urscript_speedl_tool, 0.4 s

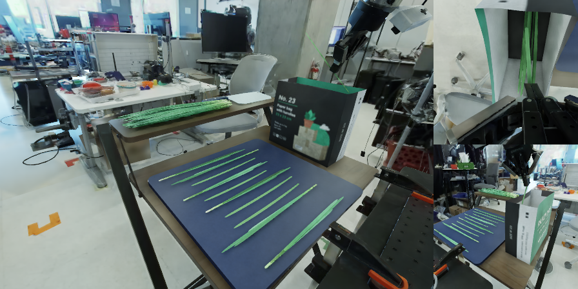R 344 75 647, -10 92 39, -77 18 -61, 5. Camera 361, 2 46 89, 100 -4 0

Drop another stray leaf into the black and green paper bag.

speedl(in_tool([0.012, -0.008, 0.050, 0.01, -0.03, 0.15]), a=5)
rq_move(255)
